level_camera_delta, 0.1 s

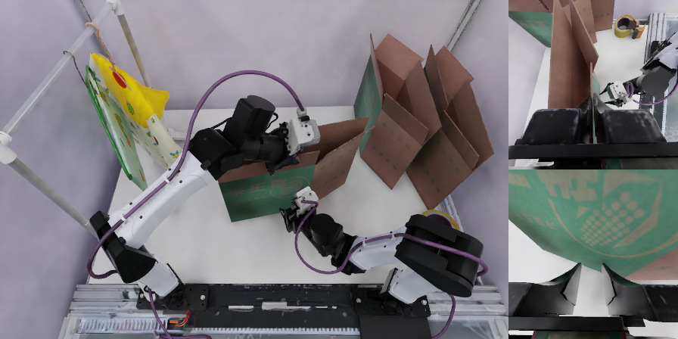R 63 852 394, -52 21 83, 85 0 53, 40. L 72 614 408, 81 53 24, 18 17 -97, 2. Camera 953, -4 85 53, 100 5 0

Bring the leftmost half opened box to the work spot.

R500500500500500500499 L501503500501501500498
